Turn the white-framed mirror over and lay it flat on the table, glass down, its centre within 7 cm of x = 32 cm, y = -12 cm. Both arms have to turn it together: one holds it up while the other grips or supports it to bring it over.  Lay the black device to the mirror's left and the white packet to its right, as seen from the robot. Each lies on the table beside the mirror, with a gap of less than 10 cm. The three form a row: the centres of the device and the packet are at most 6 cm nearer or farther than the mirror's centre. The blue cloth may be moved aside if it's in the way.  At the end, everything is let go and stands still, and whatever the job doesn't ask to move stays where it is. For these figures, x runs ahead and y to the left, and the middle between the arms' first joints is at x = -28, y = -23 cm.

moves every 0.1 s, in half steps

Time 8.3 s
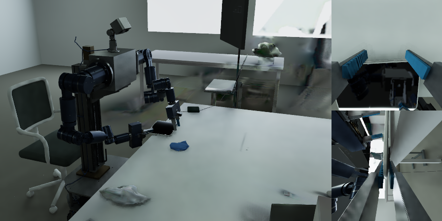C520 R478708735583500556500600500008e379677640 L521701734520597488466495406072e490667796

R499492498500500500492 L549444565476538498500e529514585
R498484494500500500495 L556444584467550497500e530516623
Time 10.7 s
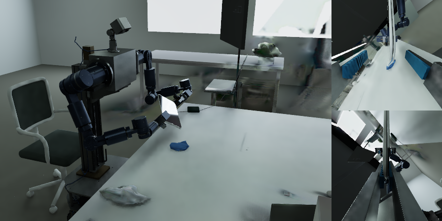C520 R499667698534501594433571523006e406671610 L515666743466500406434571524072e476676828

L489500470
L494500483
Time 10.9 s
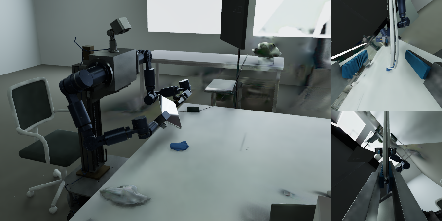C520 R499667698534501594433571523006e406671610 L514666740466500406434571524072e475677827

L497500492
hold
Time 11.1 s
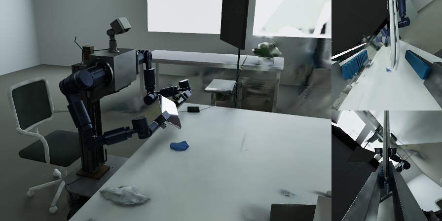C520 R499667698534501594433571523006e406671610 L514666739466500406434571524072e475677826

hold
hold
L500500500500500500460
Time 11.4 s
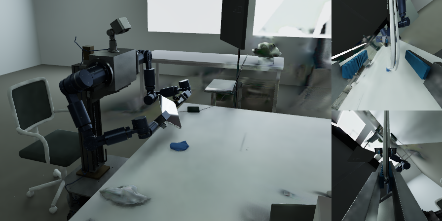C520 R499667698534501594433571523006e406671610 L514666739466500406434571524063e475677826

L500500500500500500460
L500500500500500500460
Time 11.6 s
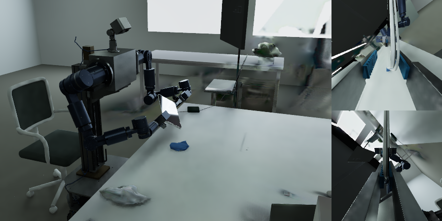C520 R499667698534501594433571523006e406671610 L514666739466500406434571524029e475677826

L500500500500500500464
L500500500500500500479
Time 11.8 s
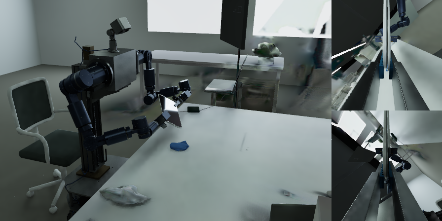C520 R499666698534501594433570524006e406671610 L514666739466501406433570525007e475677826

L500500500500500500495
L500500500500500500495
L500500500500500500495
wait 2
R500500500502500506495 L500500500503500508495
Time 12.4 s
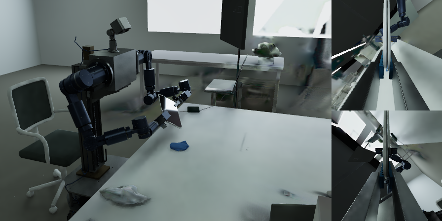C520 R499666698534501594432570524006e406671610 L514666739466501406433570525007e475677826

R499500503504500511495 L500500500505500513495
R500500500509500524495 L500500500509500524495
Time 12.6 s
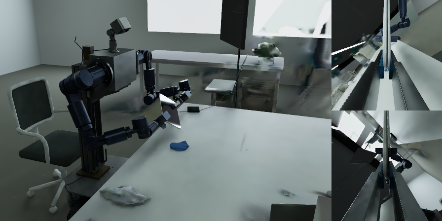C520 R499666698534501594428564526007e406671610 L514666739466501406428564527007e475677826

R502500499513502536495 L500500500514500538495
R500500500517502547495 L500500500517500547495
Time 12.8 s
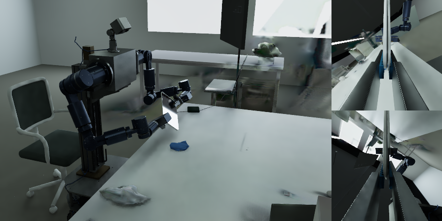C520 R499666698535501594418550530006e406671609 L514666739466501406418549530007e475677827

R500500500520500554495 L500500500520500554495
R502500499521500556495 L500500500521500556495
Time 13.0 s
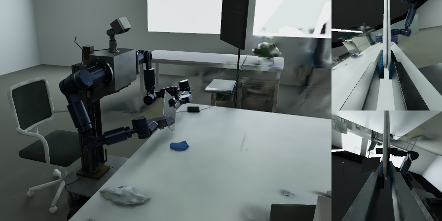C520 R499666698534501594410527533006e406670608 L514667739466501406410527533007e475677827

R499500498521500556495 L500498500521500556495
R499500498521500556495 L500498500521500556495
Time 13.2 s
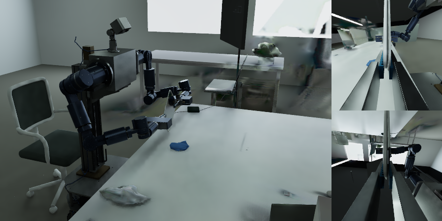C520 R499666698534501594406504534006e406669606 L514666739466501406406503534007e475677828

R502500499521500556495 L502500499521500556495
R502500499521500556495e501498497 L502500499521500556495
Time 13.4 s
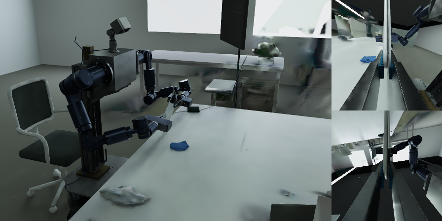C520 R499666698534501594408480534006e407669605 L514666739465501406408480534007e475677829

R500500500521500556495e499500498 L500498500521500558495
R500500500521500556495 L500500500521500556495
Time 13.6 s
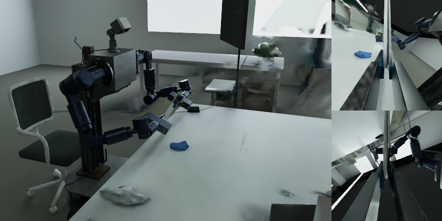C520 R499666698534501594415457531006e407668605 L514666739465501406416456531007e476676829

R502500499520500554495 L502500499521500556495
R502500499517500547495 L502500499518500549495
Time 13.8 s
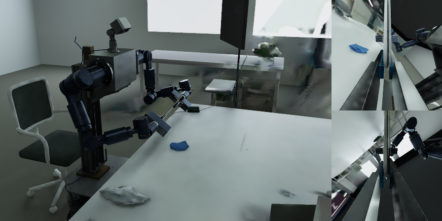C520 R499666698534501594427438527006e407668604 L514666739465501406427437527007e476676830

R502500499514502539495 L502500499514500539495
R500500500510502526495 L502498499510500526495
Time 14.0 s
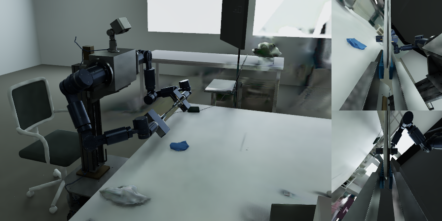C520 R499666698534500594436427524006e407667603 L514666739465501406436427523007e476676830

R501500497505500515495 L500498500505498515495
R501500497503500508495 L500500500503498508495
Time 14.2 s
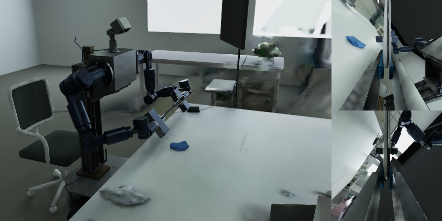C520 R499666698534500594439424522006e407667602 L514666739466501406439424522007e476676831

hold
hold
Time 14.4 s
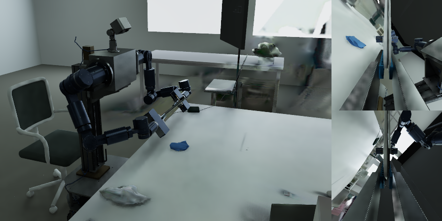C520 R499666698534500594440424522006e407667602 L514666739466501406440423522007e476676831

hold
R502500499500500500540
R502498499500500500540
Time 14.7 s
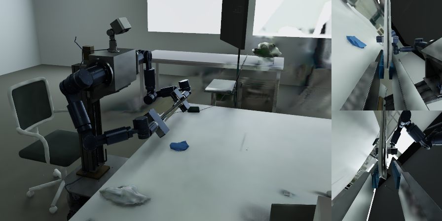C520 R499666698534500594439424522032e407667602 L514666739466501406439423521007e476676831

R500500500500500500540
R502500499500500500540
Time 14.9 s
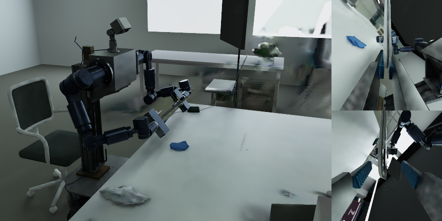C520 R499666698534500594439424522068e408667602 L514666739466501406439423521007e476676831

R502498499500500500535
R500500500500500500514
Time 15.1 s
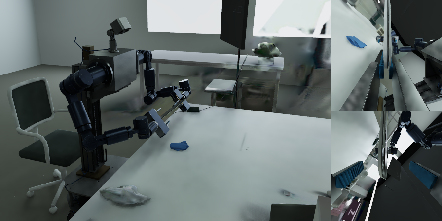C520 R499666698534500594439424522091e408667602 L514666739466501406439423521007e476676831

hold
hold
